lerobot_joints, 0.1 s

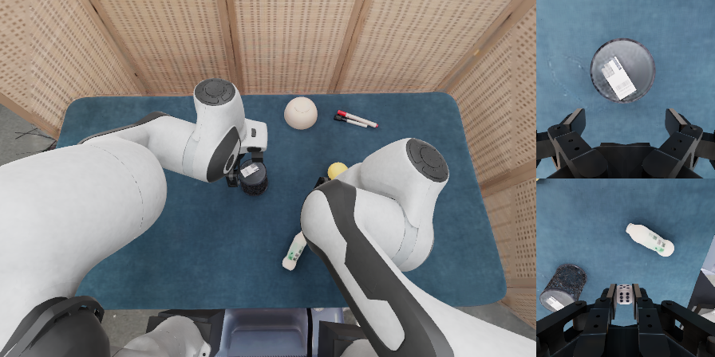R joints 7 -24 14 -156 35 132 33, 342 -59 224, -4 34 -94, -99 -14 0, 17. L joints -4 4 -9 -139 1 142 25, 471 145 143, -2 0 -100, -99 -12 2, 85. Camera 181 18 880, 34 5 -94, 11 -99 -1
{"right_j1.pos": 6.7, "right_j2.pos": -24.2, "right_j3.pos": 14.5, "right_j4.pos": -156.2, "right_j5.pos": 35.0, "right_j6.pos": 131.7, "right_j7.pos": 33.4, "right_grip.pos": 20, "left_j1.pos": -4.1, "left_j2.pos": 3.8, "left_j3.pos": -8.7, "left_j4.pos": -139.3, "left_j5.pos": 0.6, "left_j6.pos": 142.1, "left_j7.pos": 25.4, "left_grip.pos": 100}

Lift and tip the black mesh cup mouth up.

{"right_j1.pos": 6.7, "right_j2.pos": -24.2, "right_j3.pos": 14.4, "right_j4.pos": -156.2, "right_j5.pos": 35.0, "right_j6.pos": 131.7, "right_j7.pos": 33.4, "right_grip.pos": 0, "left_j1.pos": -4.0, "left_j2.pos": 3.9, "left_j3.pos": -8.9, "left_j4.pos": -139.6, "left_j5.pos": 0.7, "left_j6.pos": 143.6, "left_j7.pos": 24.3, "left_grip.pos": 100}
